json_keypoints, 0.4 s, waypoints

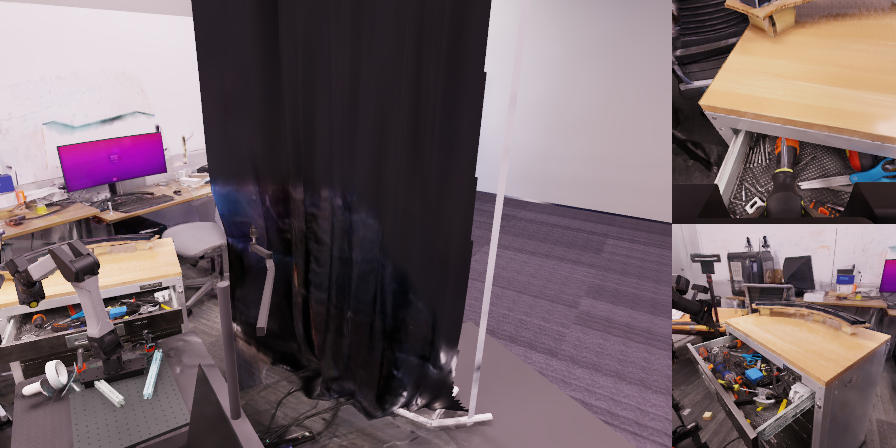R 377 272 37, 79 21 -57, 24 -97 -2, 28. Camera -1443 -194 904, 86 -37 -35, -40 -92 0
{"arm": {"points": [281.5, 246.9, 105.2, 370.8, 295.8, 37.2, 382.5, 248.8, 36.1]}}

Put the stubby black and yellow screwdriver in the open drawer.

{"arm": {"points": [285.0, 269.5, 27.7, 383.7, 270.8, -41.3, 382.0, 250.9, -41.2]}}
